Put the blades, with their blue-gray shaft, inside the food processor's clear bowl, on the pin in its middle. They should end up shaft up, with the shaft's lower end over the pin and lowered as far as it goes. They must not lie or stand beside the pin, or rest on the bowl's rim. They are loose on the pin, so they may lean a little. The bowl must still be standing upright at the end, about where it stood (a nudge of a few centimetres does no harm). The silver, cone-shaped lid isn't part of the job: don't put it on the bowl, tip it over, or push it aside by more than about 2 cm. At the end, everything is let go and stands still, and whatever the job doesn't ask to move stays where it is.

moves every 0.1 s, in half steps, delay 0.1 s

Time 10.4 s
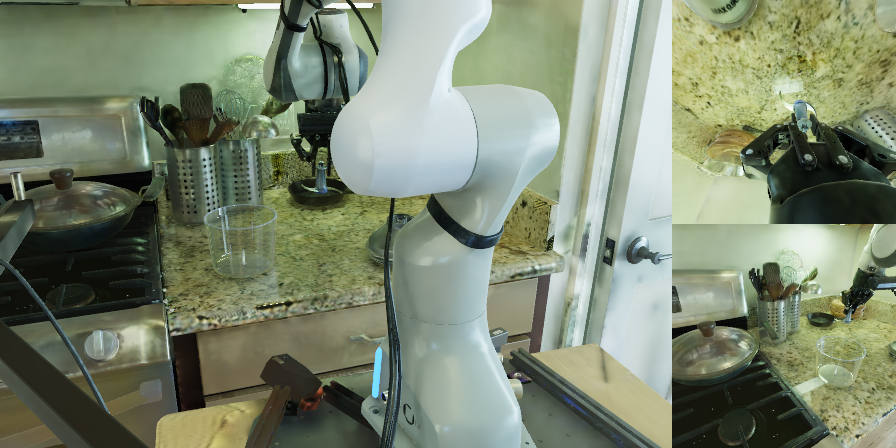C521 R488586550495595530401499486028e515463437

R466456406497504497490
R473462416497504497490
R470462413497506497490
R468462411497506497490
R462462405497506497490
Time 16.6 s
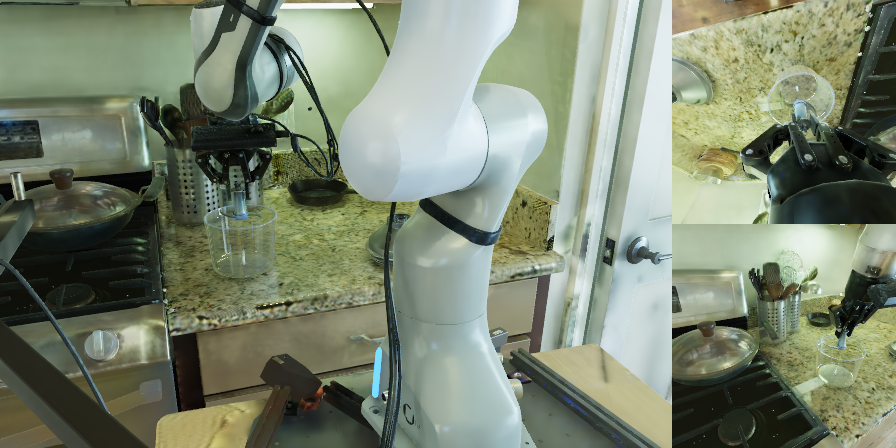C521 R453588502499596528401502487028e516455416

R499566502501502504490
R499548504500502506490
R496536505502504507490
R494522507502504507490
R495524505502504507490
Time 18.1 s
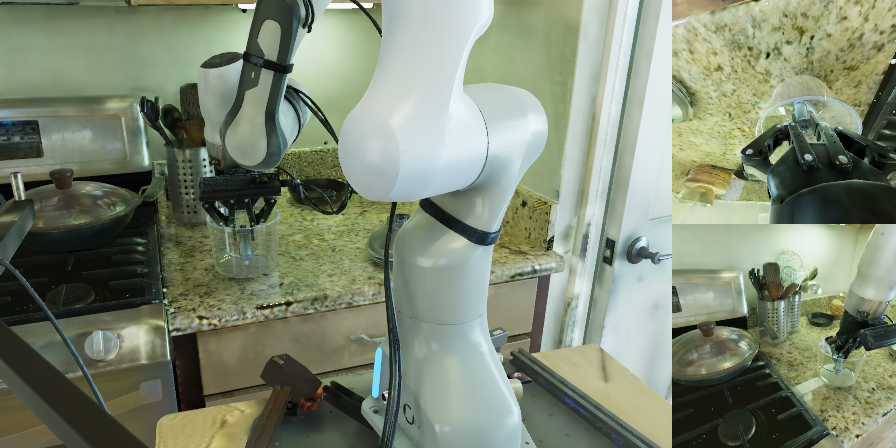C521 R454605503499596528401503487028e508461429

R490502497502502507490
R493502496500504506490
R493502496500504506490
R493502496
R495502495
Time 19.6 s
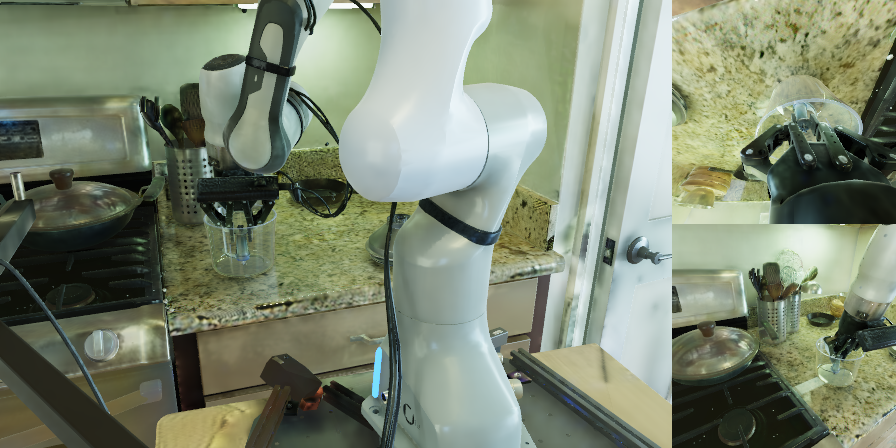C521 R452605503496596529401500488028e507461429

R504502495500500500518
R504502495498500499518
R500498500500500500512
R498492508
R495492509
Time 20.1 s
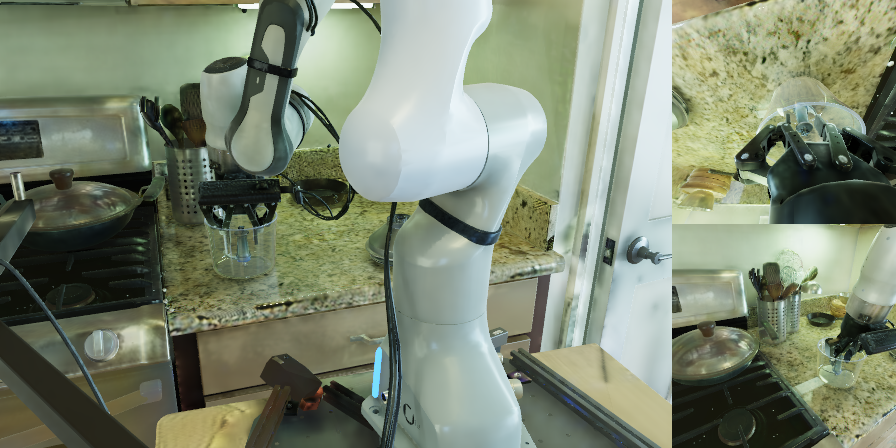C521 R453606501497596528401500488046e507461429

R495492509
R497492510
R497492510
R498494508
R501496504
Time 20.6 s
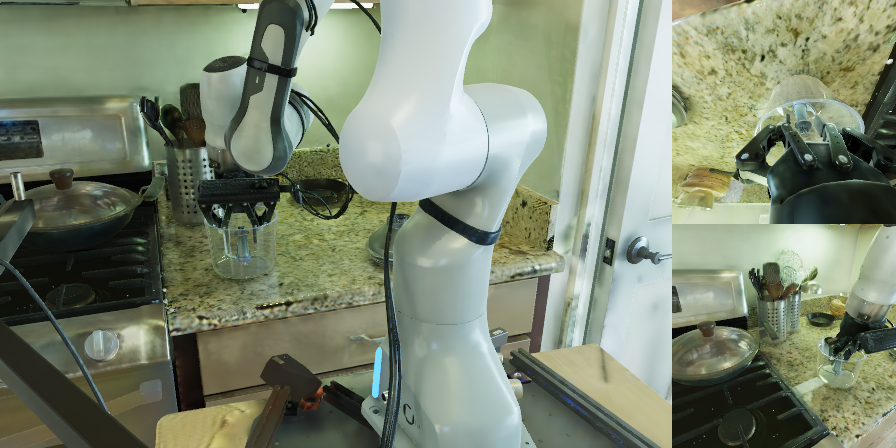C521 R452606502496596528401500488046e507461429

hold
R502476501
R502454501
R502414499
R508384494
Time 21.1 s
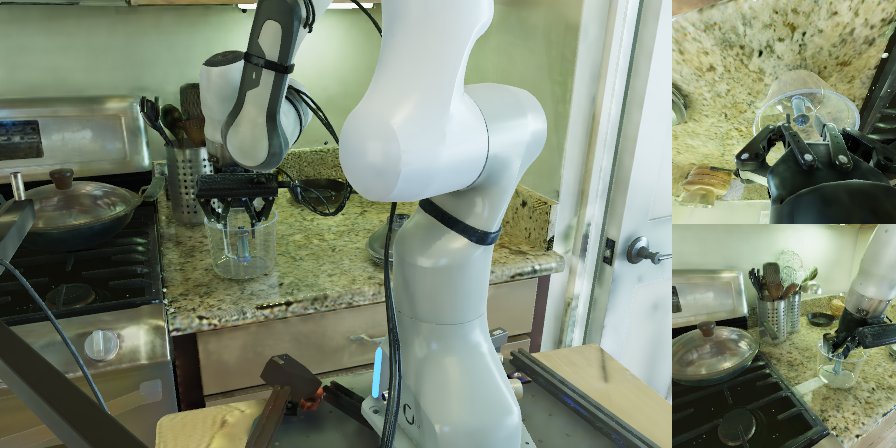C521 R451601504495596529401498489046e509459426

R511372489
R515372483
R518398480499496496500
R520424479497496495500
R518460480497496495500
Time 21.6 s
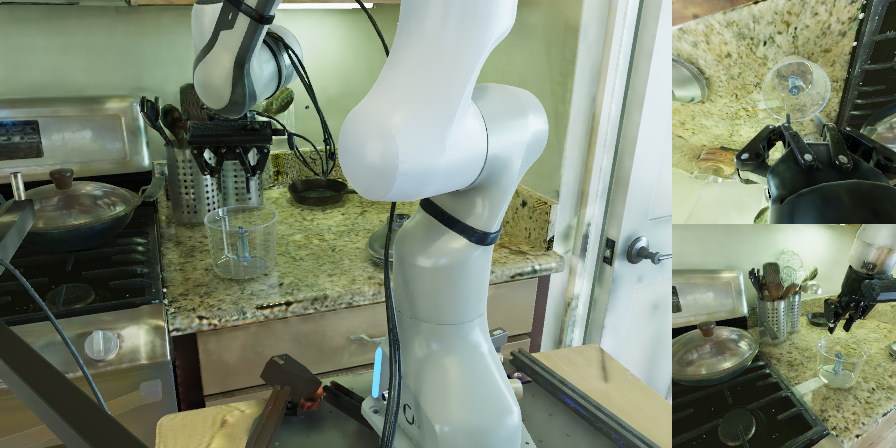C521 R451579505495595530401499489046e517454413

R515486481495496496500
R511504482495498496500
R509510484495498496500
R508510486495498496500
R506508487497498497500
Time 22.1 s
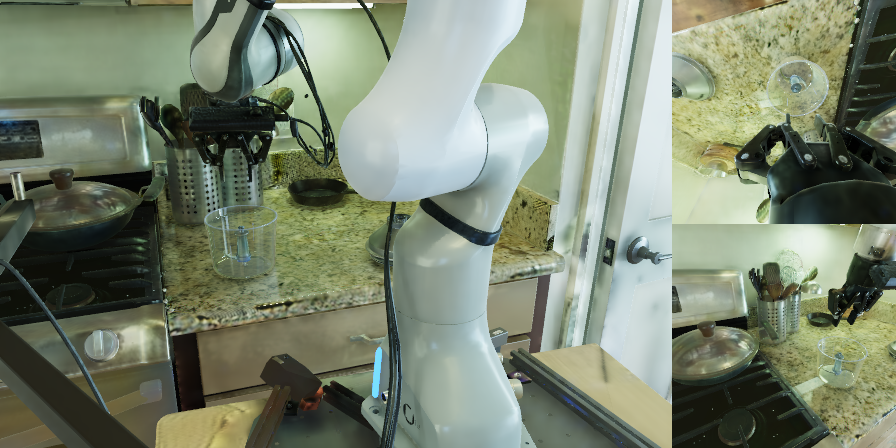C521 R452577504496595530401499489046e520454410

R505504491
R504502495
R504500499
R504498501
R504498501
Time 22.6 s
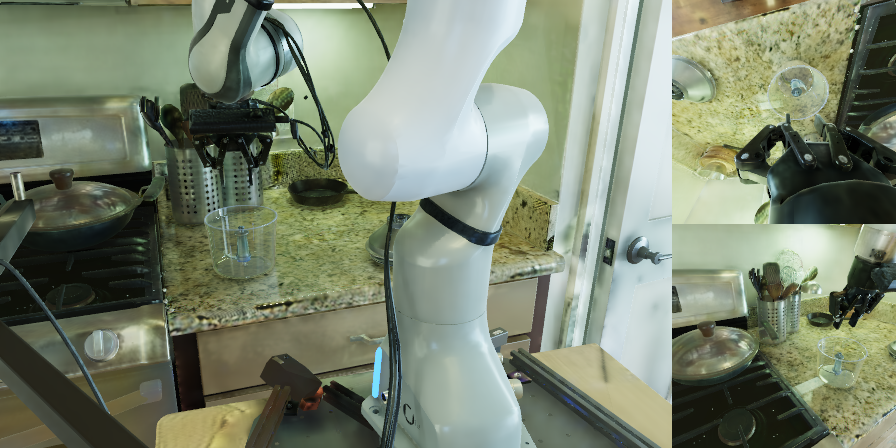C521 R452577502497596528401500488046e519454409

hold
hold
hold
hold
hold
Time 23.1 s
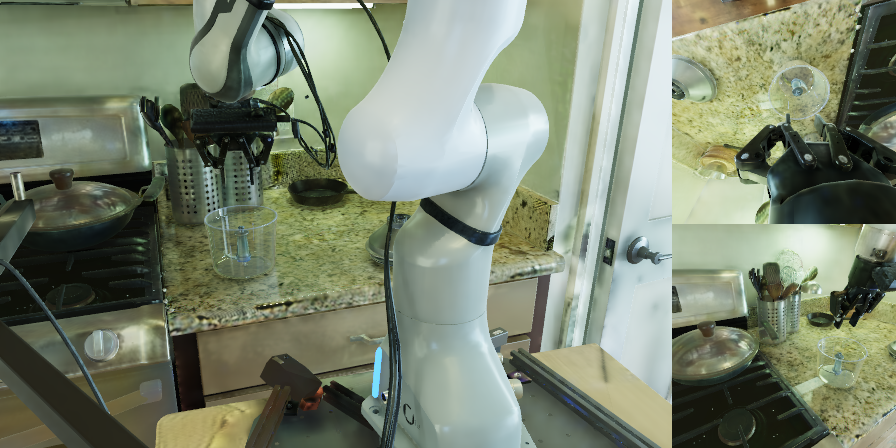C521 R453577502497596529401500488046e520454409

hold
hold
hold
hold
hold
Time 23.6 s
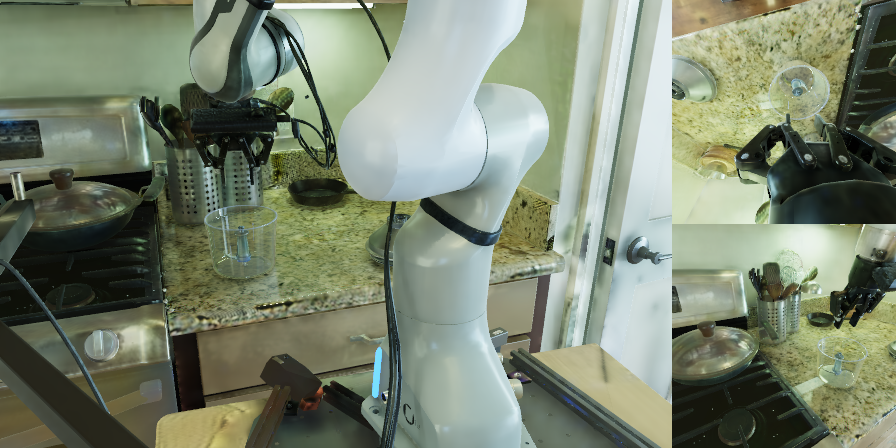C521 R453577502497596529401500488046e520454409

hold
hold
hold
hold
hold
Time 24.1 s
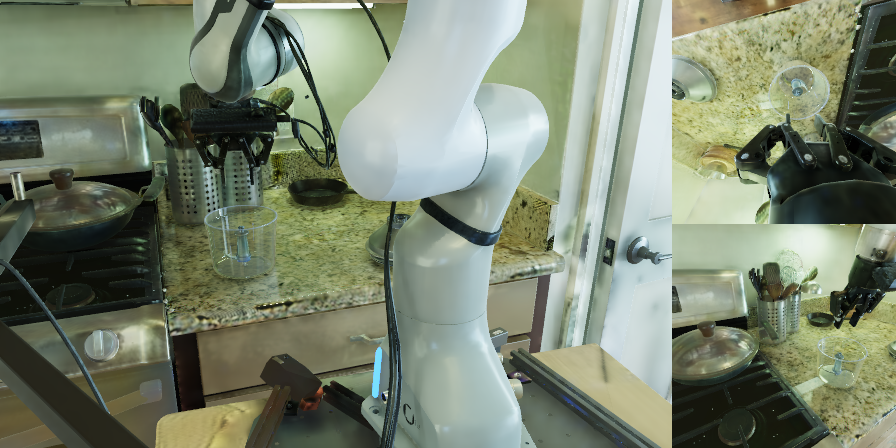C521 R453577502497596529401500488046e520454409

done
